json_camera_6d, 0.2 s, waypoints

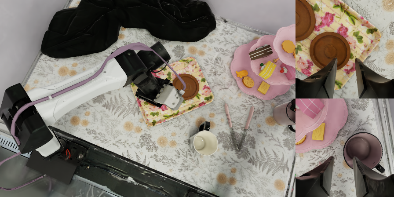R 503 16 621, 39 -43 81, 83 54 -12, 33. L 27 -1 667, 47 50 73, -54 82 -21, 30. Camera 765, 0 -21 -98
{"right": {"position": [0.503, 0.016, 0.621], "rotation": [0.384, -0.724, -0.573, 0.835, 0.538, -0.119], "gripper": 0.033}, "left": {"position": [0.027, -0.001, 0.667], "rotation": [0.701, 0.293, -0.651, -0.536, 0.818, -0.209], "gripper": 0.030}}

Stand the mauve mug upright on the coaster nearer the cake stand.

{"right": {"position": [0.501, 0.018, 0.628], "rotation": [0.382, -0.736, -0.559, 0.843, 0.525, -0.115], "gripper": 0.032}, "left": {"position": [-0.012, -0.008, 0.644], "rotation": [0.724, 0.271, -0.634, -0.489, 0.851, -0.194], "gripper": 0.030}}
